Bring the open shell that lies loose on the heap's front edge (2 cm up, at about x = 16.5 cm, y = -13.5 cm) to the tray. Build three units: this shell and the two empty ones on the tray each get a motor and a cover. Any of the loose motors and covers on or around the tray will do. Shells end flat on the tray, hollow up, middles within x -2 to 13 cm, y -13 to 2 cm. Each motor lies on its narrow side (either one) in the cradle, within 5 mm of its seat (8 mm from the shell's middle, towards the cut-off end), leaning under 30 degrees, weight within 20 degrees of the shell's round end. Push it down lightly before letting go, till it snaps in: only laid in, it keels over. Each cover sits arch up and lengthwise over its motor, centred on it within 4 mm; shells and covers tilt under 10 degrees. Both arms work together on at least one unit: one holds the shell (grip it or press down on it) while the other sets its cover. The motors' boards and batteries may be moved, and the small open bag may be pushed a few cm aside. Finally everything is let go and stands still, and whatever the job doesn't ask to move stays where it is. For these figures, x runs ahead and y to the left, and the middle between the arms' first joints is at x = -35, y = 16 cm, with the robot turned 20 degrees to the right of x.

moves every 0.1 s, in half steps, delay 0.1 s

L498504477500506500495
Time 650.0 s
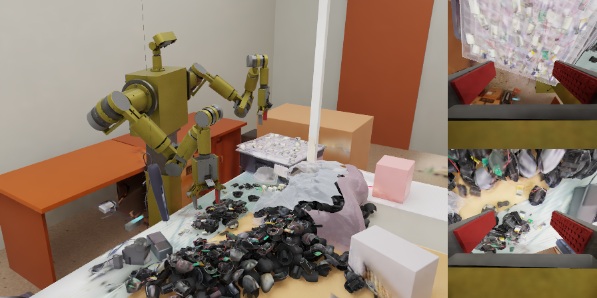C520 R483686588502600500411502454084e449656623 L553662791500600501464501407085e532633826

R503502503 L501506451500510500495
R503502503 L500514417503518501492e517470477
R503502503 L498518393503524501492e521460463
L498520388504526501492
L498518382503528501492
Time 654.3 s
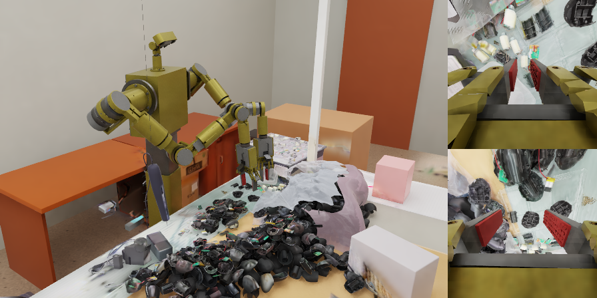C520 R530699659512599506443502582066e457648632 L549707702506599487409500458021e522639782

R541542549503524501500e528458488
R518542515500508500500
R505526502
R501506502
hold
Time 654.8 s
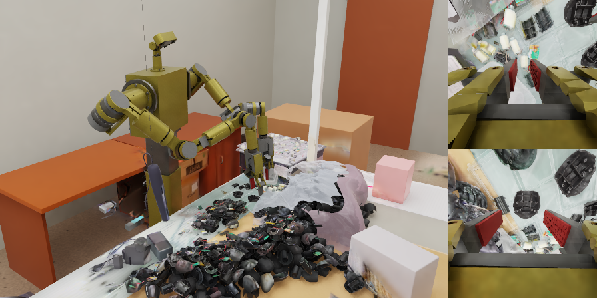C520 R537708668512599506456500590066e461642631 L549707702506599487409500458021e522639782

hold
R494512502 L499516496
R487526507500502500500 L499532492
R487536507 L501534496
R492538503e499504475 L499532498
R496530499e504496469 L500524500
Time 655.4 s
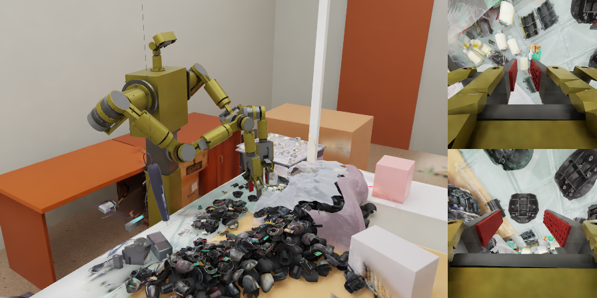C520 R536713670513599507457499590066e459645631 L549713701505599487409499458021e521641782

R499522492 L500516500
R501512497 L500508500
Le494506494
Le494506494
hold
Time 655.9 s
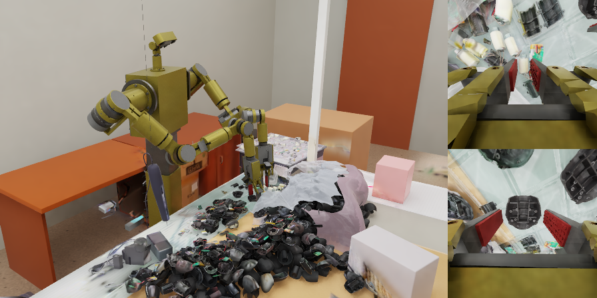C520 R536717669513599506457500590066e460645628 L549716701506599487409500458021e519642782

hold
hold
R500500500499502498495
R500498500499502498495
R498500501500500500492
R500502500498500501492e507488489
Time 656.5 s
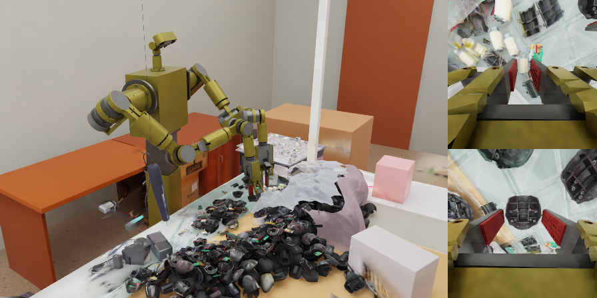C520 R536717669513599506458500591060e460645627 L549716701506599487409500458021e519643782

R500500500500500500492e508486487
R501498497500500500492
R500478500500504500492
R499456503500506500495
R494460502501542504495
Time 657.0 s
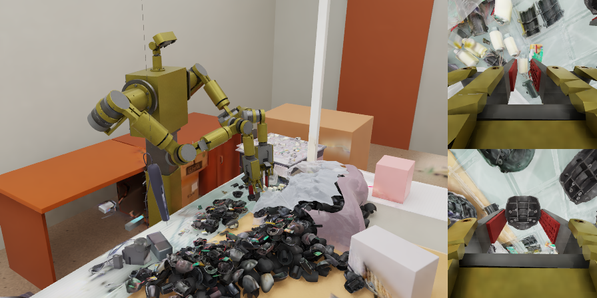C520 R535713668513599505460501592054e460643628 L549716701506599487409500458021e519643782

R491470503503578508506
R489480506502584506500
R490488508503586503500
R488492508503586503500e513476500
R491490503501586502500e518468491
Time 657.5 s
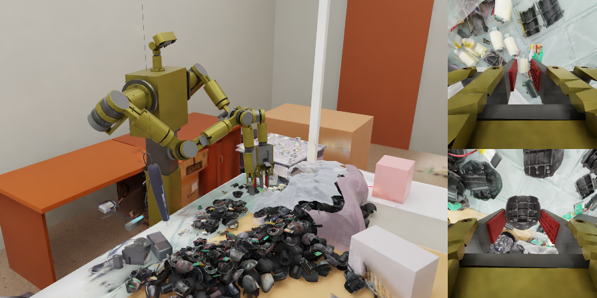C520 R532708670510600499541497591054e462640633 L549716701506599487409500458021e519643782

R491488503498588501500
R490490501498586501500
R489494500499586498500
R491498499497584497500
R496518499497552499500
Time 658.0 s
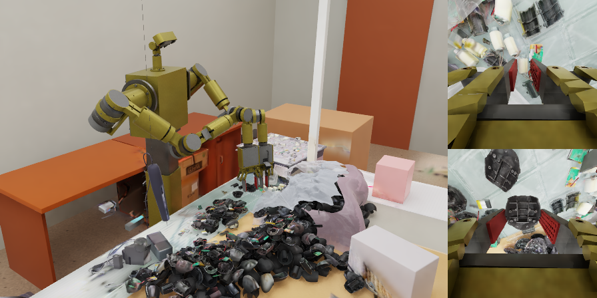C520 R530706670507599492594497535054e465635633 L549716701506599487409500458021e519643782

R499532496497522499500
R497522497499510498500
R497506499
hold
hold
